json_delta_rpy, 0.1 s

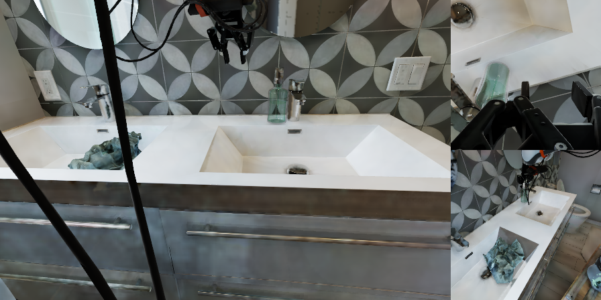R 682 -22 227, 29 -3 -96, 9 100 0, 52. Camera 14 -273 272, 82 37 -44, 39 -92 -4

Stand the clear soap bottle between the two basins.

{"arm": {"position": {"x": 7.8, "y": -11.9, "z": 3.0}, "rotation": {"roll": 0.0, "pitch": -0.8, "yaw": -0.1}}}
